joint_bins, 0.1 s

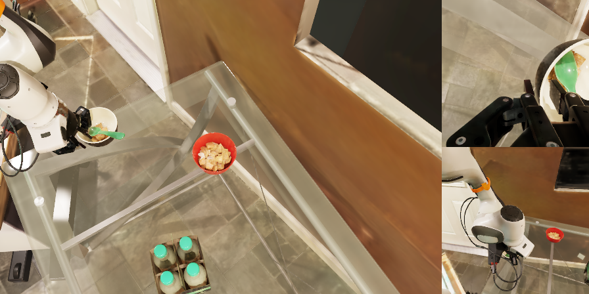R joints -22 1 13 -162 40 166 -13, 370 -65 58, 11 16 -98, 55 82 19, 26. Camera 708 -571 971, 3 45 -89, 100 -6 0

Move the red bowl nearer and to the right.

126 114 126 125 116 116 138 95
